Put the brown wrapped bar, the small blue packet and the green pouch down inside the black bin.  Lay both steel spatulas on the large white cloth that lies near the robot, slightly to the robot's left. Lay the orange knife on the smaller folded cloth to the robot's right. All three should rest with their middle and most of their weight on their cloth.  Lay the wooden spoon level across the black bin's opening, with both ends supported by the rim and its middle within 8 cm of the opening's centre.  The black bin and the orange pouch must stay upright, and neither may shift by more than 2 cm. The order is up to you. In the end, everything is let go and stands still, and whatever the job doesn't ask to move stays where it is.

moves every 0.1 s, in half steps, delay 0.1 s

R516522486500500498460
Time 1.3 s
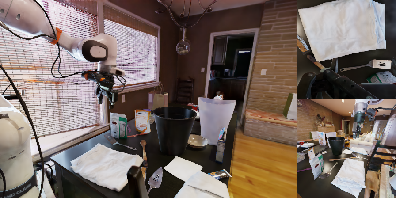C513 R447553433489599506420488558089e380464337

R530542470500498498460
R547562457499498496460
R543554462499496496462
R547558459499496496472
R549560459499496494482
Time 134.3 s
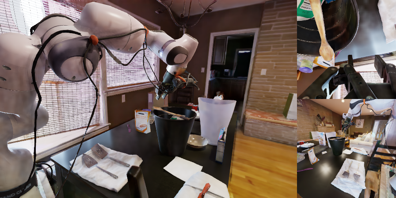C513 R520543454467586540422499437042e451486350

R501500496
hold
hold
hold
hold
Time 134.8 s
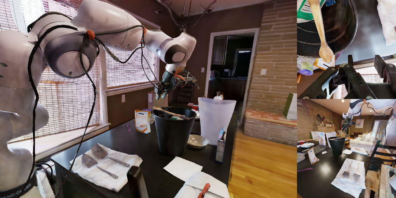C513 R520543453469587538422500438042e449485351

hold
R501500504
R499500504
R501500504
R501500504
R501500504
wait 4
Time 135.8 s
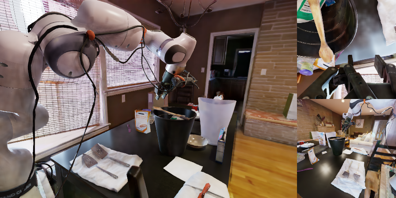C513 R520544453469587539422500438042e449485351

hold
hold
hold
hold
hold
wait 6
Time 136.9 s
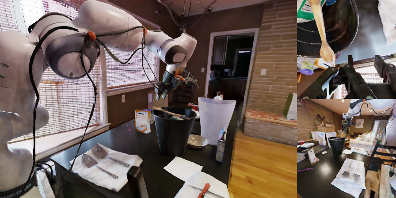C513 R520543453469587539422500438042e449485351

done
